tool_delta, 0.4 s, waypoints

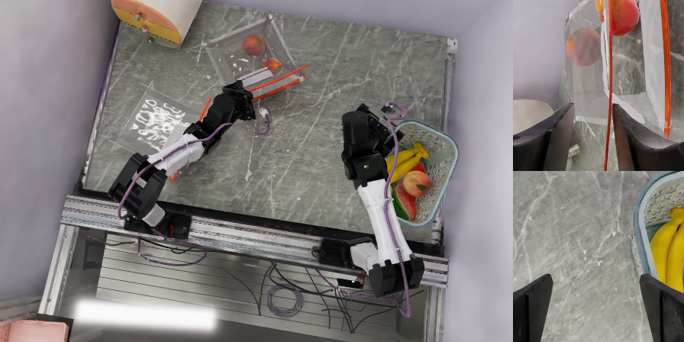R 319 1140 340, 52 56 64, 77 0 -63, 82. L -39 1235 497, 54 40 74, 18 80 -57, 38. Camera 1371, 0 98 20, 100 0 0

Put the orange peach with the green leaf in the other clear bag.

R502645501434479521508 L517493476504502501503
